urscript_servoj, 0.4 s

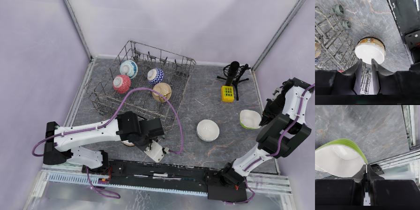R joints -32 104 95 -83 0 -1, 250 -458 154, -2 2 -100, -50 -87 -1, 3. L joints -72 72 70 -77 -5 52, 107 116 183, 14 -14 -98, -82 54 -19, 20. Camera -161 27 940, 51 4 -86, 9 -100 1
servoj([-0.5581, 1.8151, 1.6589, -1.4405, 0.0029, -0.0238]) # right
rq_move(245) # right
servoj([-1.2597, 1.2599, 1.2233, -1.3456, -0.0922, 0.9098]) # left
rq_move(197) # left

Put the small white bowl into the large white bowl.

rq_move(255) # right
servoj([-1.1288, 1.0276, 0.9990, -1.4079, -0.1174, 0.7903]) # left
rq_move(196) # left
